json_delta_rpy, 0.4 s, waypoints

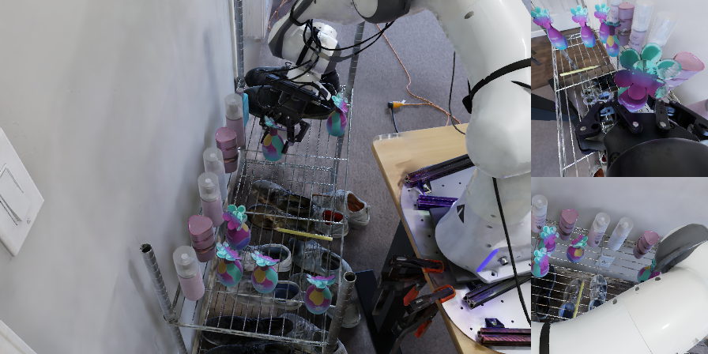R 355 -432 -111, 43 56 -70, 80 -60 1, 62. Camera 448 477 856, -5 -64 -77, -100 8 -1

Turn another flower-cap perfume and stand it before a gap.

{"arm": {"position": {"x": 6.1, "y": -3.4, "z": 14.1}, "rotation": {"roll": 0.4, "pitch": 1.0, "yaw": -41.6}, "grip": 0.26}}
